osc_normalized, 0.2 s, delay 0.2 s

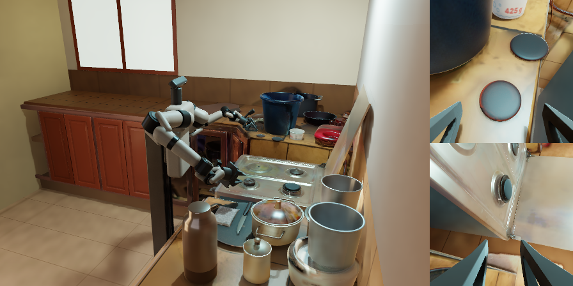R 453 -313 150, 60 69 -42, 40 20 90, 32. L 405 560 115, 85 13 -50, 15 -99 0, 79. Base. Camera 660 -1640 807, -23 91 -34, 97 24 0

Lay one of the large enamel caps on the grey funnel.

[0.000, 0.000, 0.000, 0.000, 0.000, 0.000, 0.29, 0.031, 0.020, -0.029, 0.008, -0.006, 0.007, -0.76, 0.000, 0.000, 0.000]
